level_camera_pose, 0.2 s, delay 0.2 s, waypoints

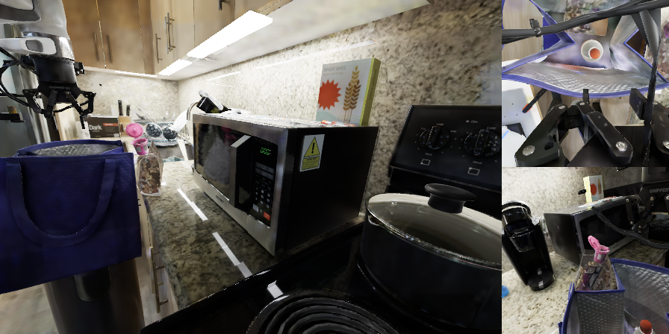R -502 74 571, 1 100 4, 80 -3 59, 55. Camera 316, 1 28 96, 100 -5 0
R375519393501600504580497559055

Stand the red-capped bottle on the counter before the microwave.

R371531398499600506585498553055
